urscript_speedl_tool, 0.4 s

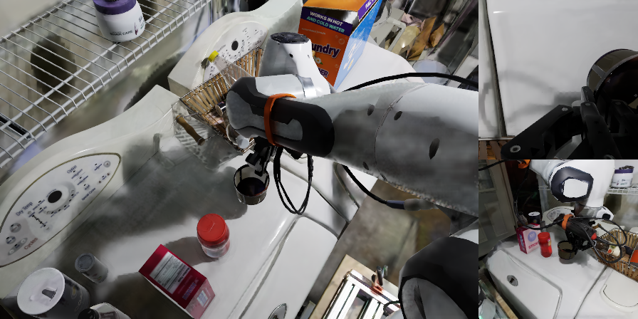R 59 686 444, -10 98 -16, -58 -18 -80, 6. Camera 790, 1 82 57, 100 -1 0

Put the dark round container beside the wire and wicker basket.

speedl(in_tool([-0.001, -0.009, 0.093, -0.01, 0.00, 0.00]), a=5)
rq_move(255)
